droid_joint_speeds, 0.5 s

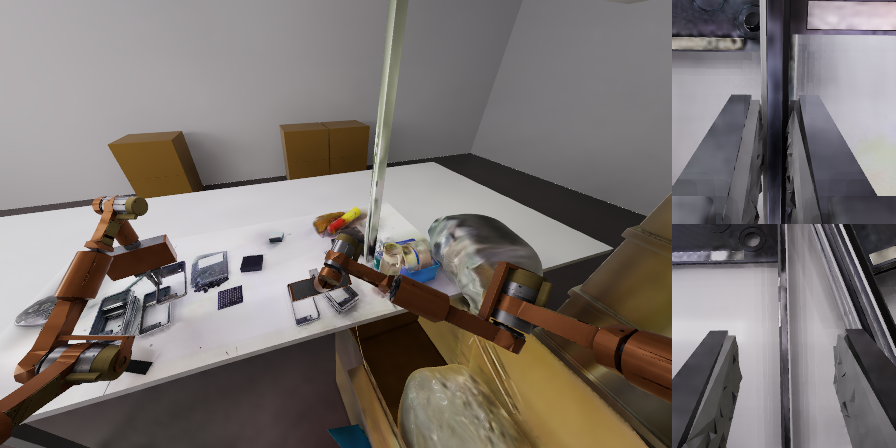R joints 9 87 35 -72 22 81 49, 815 70 86, 53 20 -82, 35 -94 -1, 22. L joints -8 67 -95 -62 -10 121 -31, 840 580 96, 1 2 -100, 52 -86 -1, 4. Base. Camera 368 1 648, 82 0 -57, 0 -100 0

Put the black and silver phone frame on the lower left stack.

[0.00, 0.00, 0.00, 0.00, 0.00, 0.00, 0.00, 0.74, 0.01, -0.04, -0.01, 0.11, -0.01, -0.11, 0.04, 1.00, 0.000, 0.000, 0.000]
